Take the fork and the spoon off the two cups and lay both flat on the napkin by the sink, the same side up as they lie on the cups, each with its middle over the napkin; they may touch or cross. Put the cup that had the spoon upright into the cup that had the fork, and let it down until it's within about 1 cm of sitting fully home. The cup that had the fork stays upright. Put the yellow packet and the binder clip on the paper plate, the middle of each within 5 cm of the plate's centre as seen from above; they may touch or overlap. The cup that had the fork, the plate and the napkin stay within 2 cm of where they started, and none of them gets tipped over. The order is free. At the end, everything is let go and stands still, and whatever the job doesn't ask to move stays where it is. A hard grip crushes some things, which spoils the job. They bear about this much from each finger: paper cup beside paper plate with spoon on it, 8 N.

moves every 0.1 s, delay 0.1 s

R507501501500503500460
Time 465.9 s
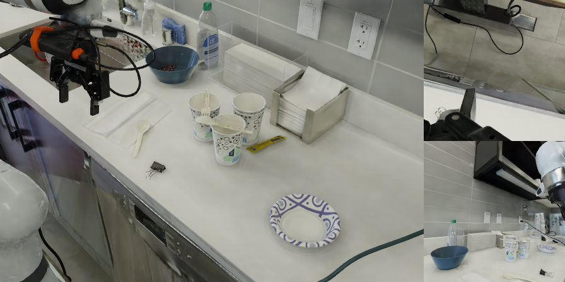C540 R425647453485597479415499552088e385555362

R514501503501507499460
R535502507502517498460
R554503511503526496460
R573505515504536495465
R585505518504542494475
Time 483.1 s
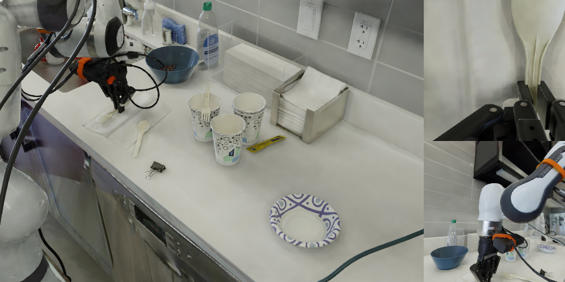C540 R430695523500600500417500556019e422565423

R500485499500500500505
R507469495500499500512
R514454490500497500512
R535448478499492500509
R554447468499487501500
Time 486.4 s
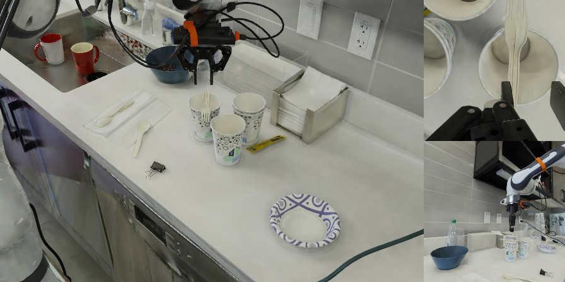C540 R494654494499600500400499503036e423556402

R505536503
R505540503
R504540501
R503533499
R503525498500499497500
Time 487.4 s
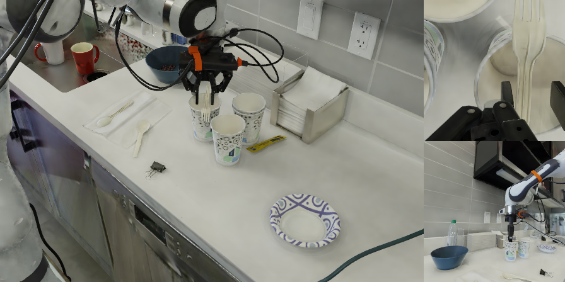C540 R494670496496600500400496503036e429559407

R503502497500499496500
R502502496500499497500
R500501496
R499499497
R499498497
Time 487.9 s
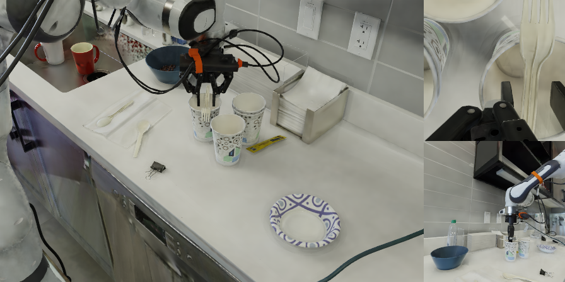C540 R495671496499600500400499501036e429559407

R499497498
R499497499
hold
hold
hold
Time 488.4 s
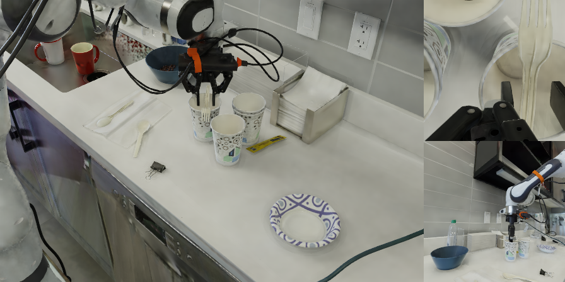C540 R495670495500600500400500501036e428559406

R500501500500501500464
R500501500500501500464
R500501501500501500467
R500500501500501500477
R500500501500501500487
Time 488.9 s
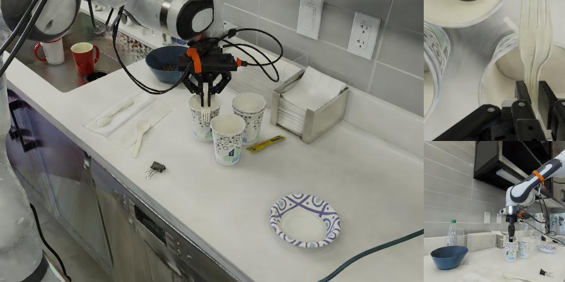C540 R495670495500600500400500501012e428559406

R500500501500500500489
R500500501500500500489
R500493501500500500489
R500486501
R500473501500501500490
R500461500500502500490
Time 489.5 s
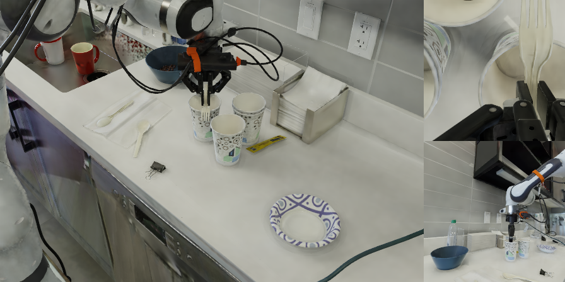C540 R495669495500600501400500502011e427558406

R491462504499504501490
R481468508499504502490
R458479518499511502490
R440488526499517503490
R423497533500521503490
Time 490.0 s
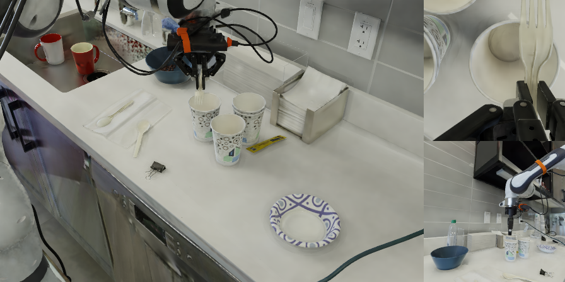C540 R488658500502600501401502512011e422556404

R414503534500522503490
R415519531500523503490
R420533530500523502490
R434553525500523502490
R447568523500522501490
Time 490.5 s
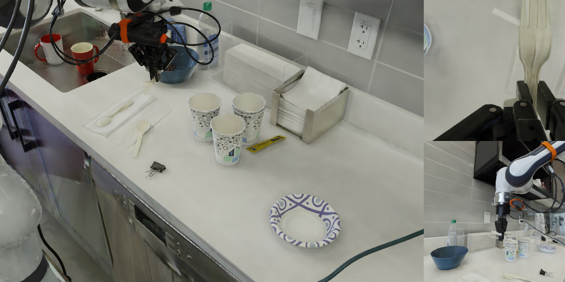C540 R458662512501600500407501537011e418556407

R463572518499519501490
R473570516499515502490
R486558512500509502490
R495547509500505501490
R501534505
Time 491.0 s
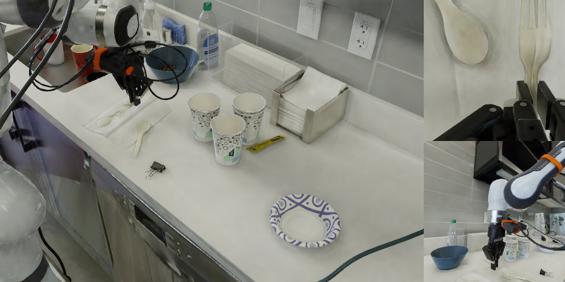C540 R443688518500600500417500555011e421561416

R503525504
R502515503
R502508503
R501504502
R502503502
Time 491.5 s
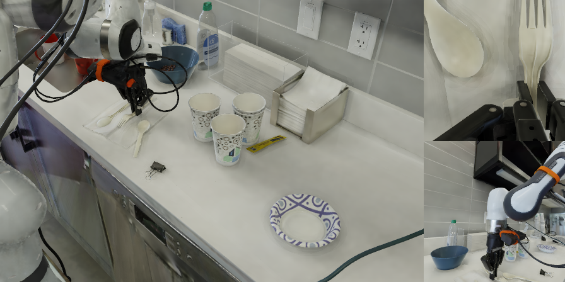C540 R444693518500600500417500556011e424564420

R502503502
R502503502
R501503502
R501502502
R501502503
R501501503
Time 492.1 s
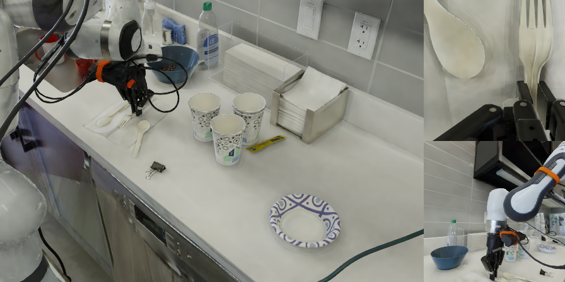C540 R444694518500600500417500556011e424564420

R501500503
R500499502
hold
hold
hold
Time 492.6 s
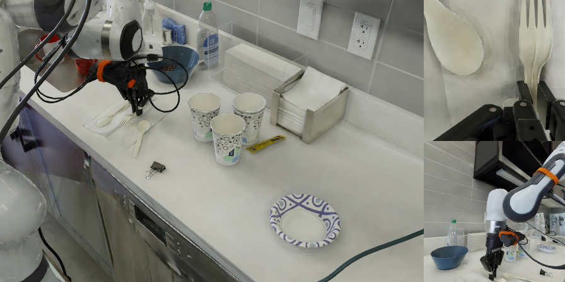C540 R444694519500600500417500556011e424564421

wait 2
R500500499499500500514
R500500499499500500513
R500492499499500500513
R500485499
R503472491500500500531
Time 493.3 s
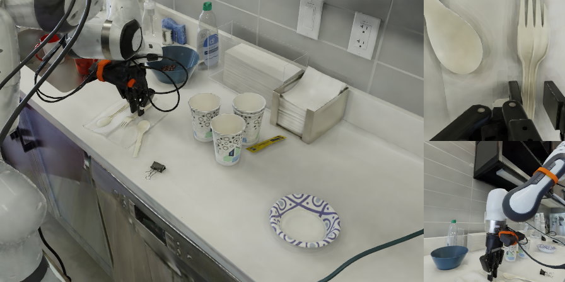C540 R444694519500600500417500556025e424564420

R505461481500500500531
R512461455500499501527
R519466431500498501518
R525475409500497501510
R528481396500497501500
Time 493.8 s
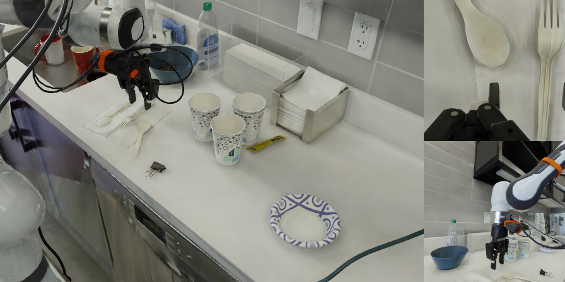C540 R449684511500600500418500557054e420559412

R528483392500497500500
R526483392501497500500
R522484401502496499500
R518486410503496500500
R510489430503497500500
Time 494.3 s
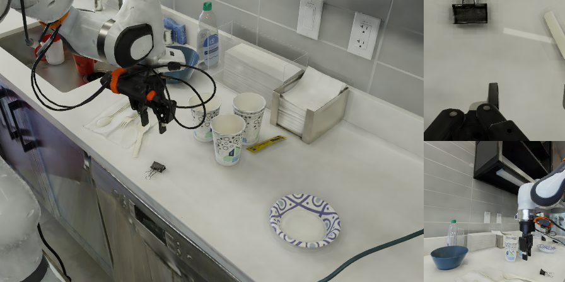C540 R463678474500600498417501556055e407552392

R505492448502497500500
R499495468502497500500
R495497481502497500500
R495499488
R495499491
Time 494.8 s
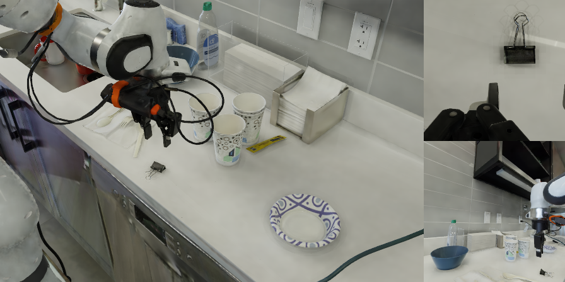C540 R465676463501600499416501555055e401551383

R496499492
R496499492
R498499493
R499499495
R500499498
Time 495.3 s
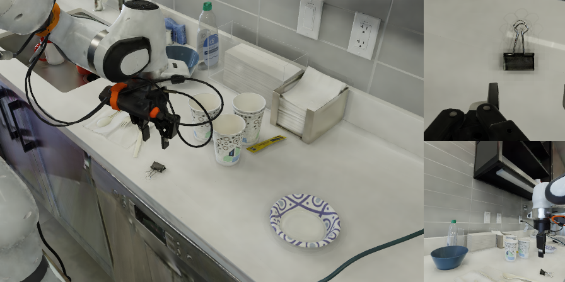C540 R464676461500600500415500553055e399551382

hold
hold
R501501502
R501502502
R501502502
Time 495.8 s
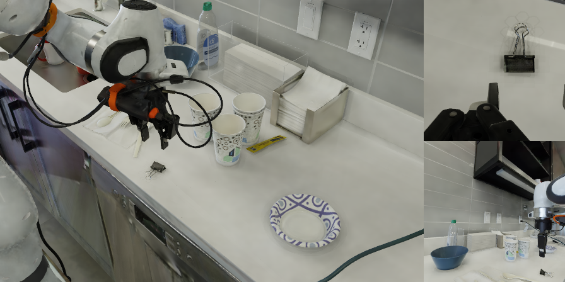C540 R464676461500600500415500553055e398551381

R501502501
hold
hold
hold
hold
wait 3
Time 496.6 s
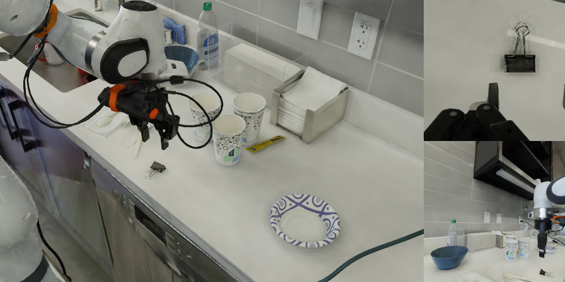C540 R464676461500600500415500553055e398551381

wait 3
R500506500
R501513500
R501528498
R500541497
R500546496
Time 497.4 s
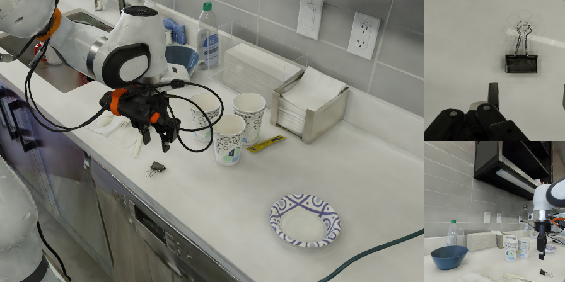C540 R465680461500600501415500553055e400551383

R499545496
R500536497
R500528498
R501516498
R501508498
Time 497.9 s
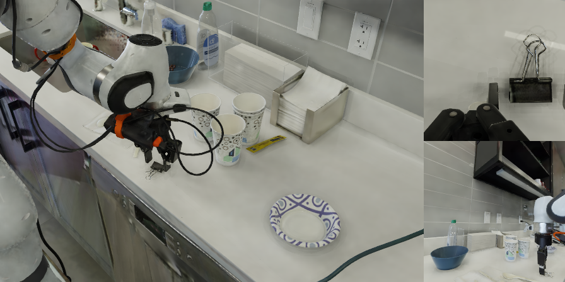C540 R464694461499600501416498554055e409552391

R501502498
R501500498
R501499498
R501499498
R501499498
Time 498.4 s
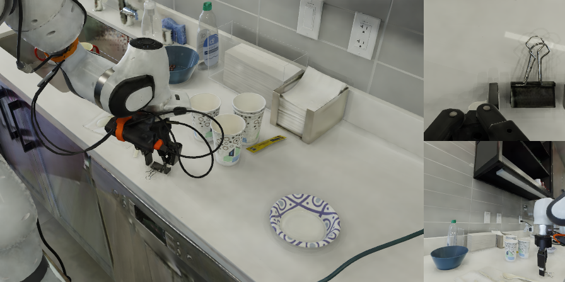C540 R464696461499600501415499553055e410552392

hold
R500499499499502500460
R499499499500502500460
R499499499500501500460
R499499499500500500460
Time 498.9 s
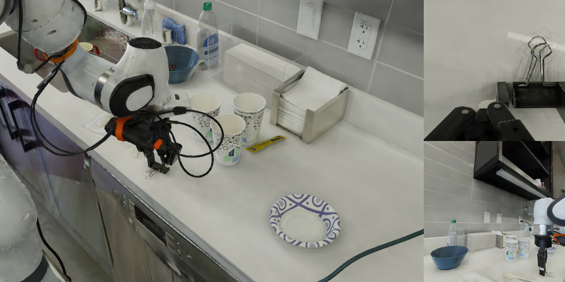C540 R465696460500600500416500554038e410552392

R499499499500500500466
R499499499500500500466
R499493499500500500466
R499486499
R503470497
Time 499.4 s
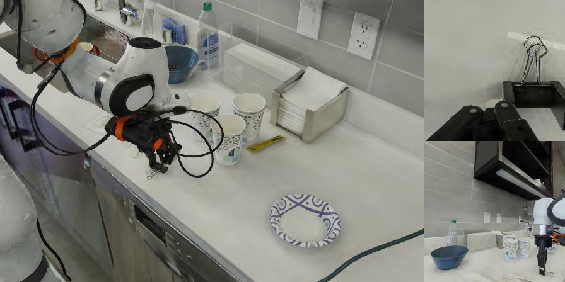C540 R465695461500600500416500554034e409552392

R506455494
R522443487
R537437480
R552437472
R561441467
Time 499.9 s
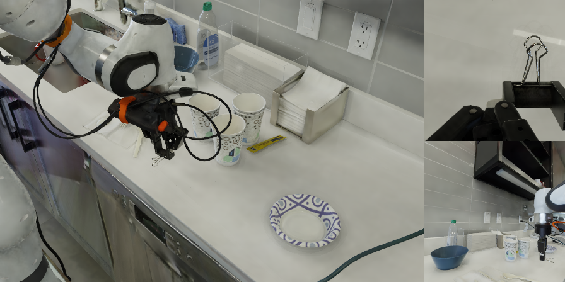C540 R472680457502600500417501556034e402551384

R568451464500497502490
R571459464500497502490
R575473463499497503490
R579483464499496503490
R582495464499496504490
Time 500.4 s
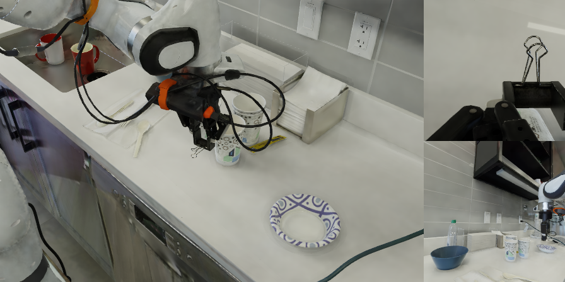C540 R497661441503600501418502557034e402551380

R585503465498496504490
R587507465498496504490
R589508465498496504490
R589511466499496504490
R588514467499496504490
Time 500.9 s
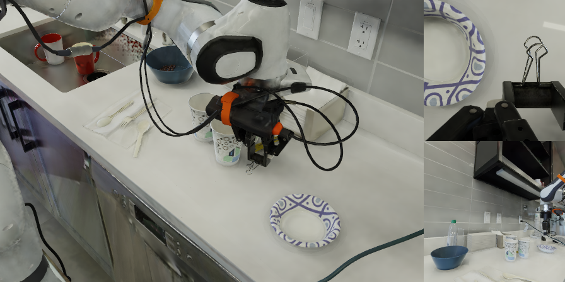C540 R526660424503600500418502557034e418553386

R575526475500496504490
R562537483501496504490
R541552494501496504490
R526562502501496503490
R517565507502496501490
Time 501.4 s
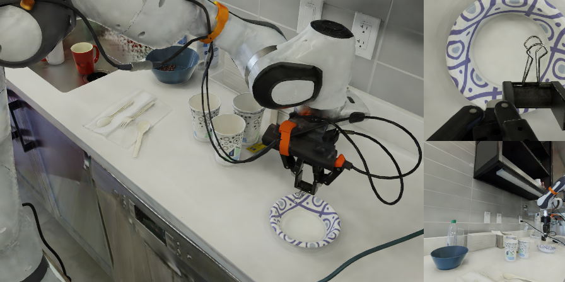C540 R547669413501600498418501557034e437559392

R512563508502496501490
R508553507502497500490
R505545506502497500490
R504534505502497500490
R503526505503497500490
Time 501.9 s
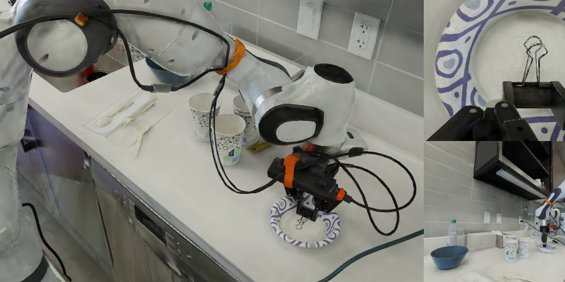C540 R550689413500600498417501556034e447565396

R503517505503497500490
R503511504503497500490
R502508504503497500490
R502506504502497500490
R502506504502497500490
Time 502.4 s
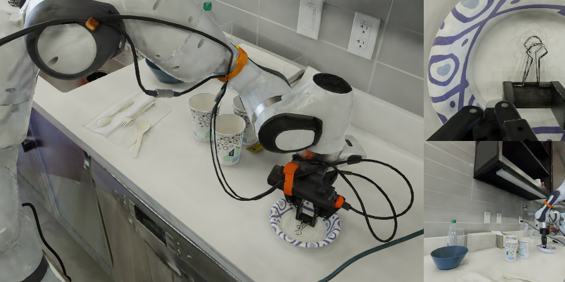C540 R550693414500600498417501556034e449567397

R502506504502497500490
R502506503
R502505502
R502504501
R501501500
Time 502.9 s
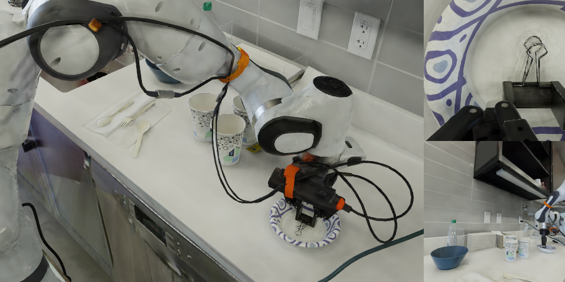C540 R551694414500600500416500554034e450567397

hold
R501498500
R501498500
R501498500
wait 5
R499500500500500500514
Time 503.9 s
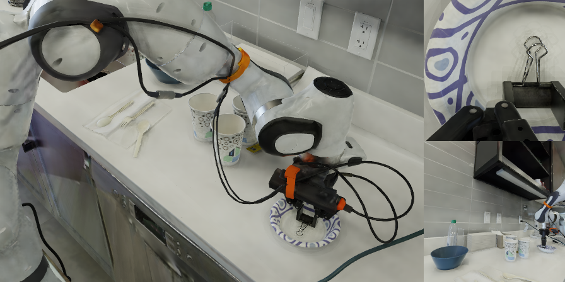C540 R551694415500600500415500553034e450568397

R499500500500500500514
R499493500500500500514
R499487500500500500508
R499470500
R497454499500501501500
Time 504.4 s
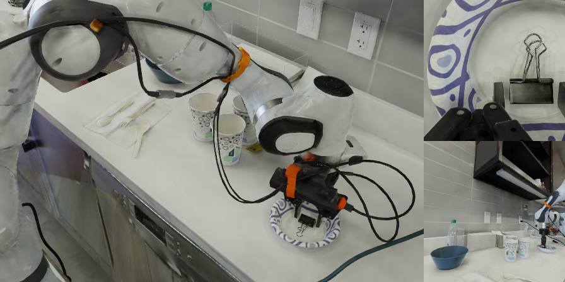C540 R552693415501600500415500553048e449567397

R496434499499504501512
R495420498498507501512
R493415504497509501508
R492415510497511501500
R490432531496512502500
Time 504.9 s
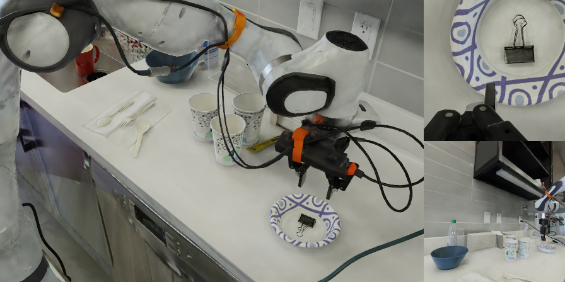C540 R552665417500600502419499559059e442562394

R489449549495513502500
R490472568494513502500
R491489579494513502500
R493502584494513502500
R496510583494513502500
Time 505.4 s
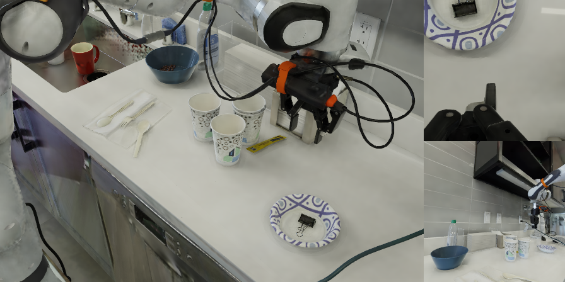C540 R547651439498600502427497568059e438561398

R499521580494513502500
R501530578494514501500
R502543572494514501500
R502553568495513501500
R504556558495512501500
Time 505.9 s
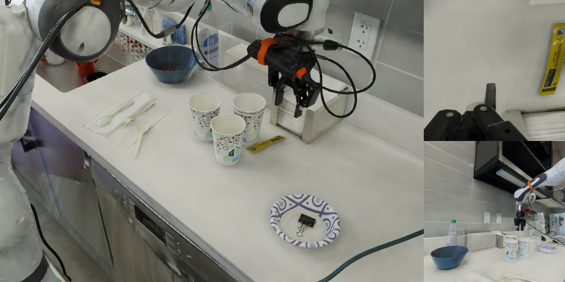C540 R543661473495600499438497578059e446570411

R506554550496511500500
R508542537497509499500
R509530528498508499500
R508515517499506499500
R507506510500505499500
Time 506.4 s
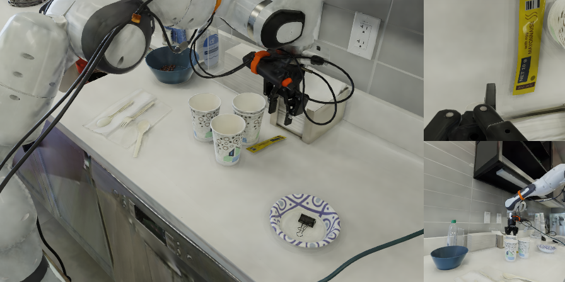C540 R543677487493600496444499583059e452580421

R505501506500504499500
R503500504500503499500
R502501503499503499500
R502502502499503499500
R501502502
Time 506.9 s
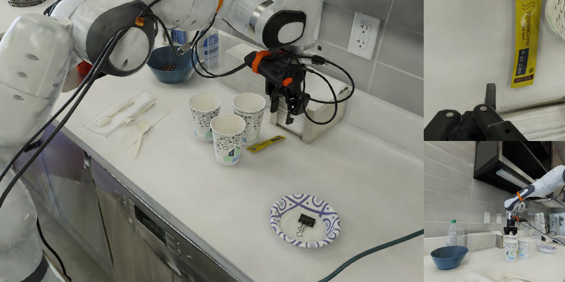C540 R544677488494600497445499584059e453582422

R501502502
R501502501
hold
hold
hold
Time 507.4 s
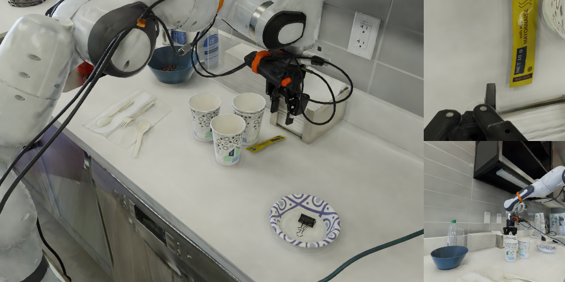C540 R544678488494600497447499585059e454583422

hold
hold
hold
hold
hold
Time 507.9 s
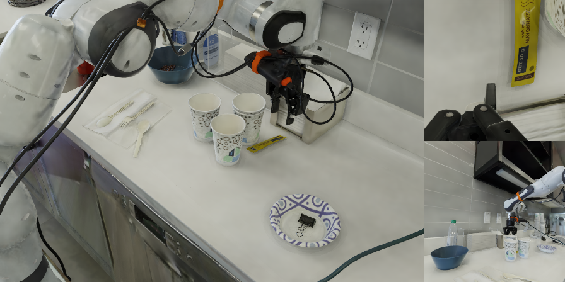C540 R545678488494600496447500585059e454583422

R499507499
R499514499
R499527498
R498539496
R497539496
R496534496
R496524497
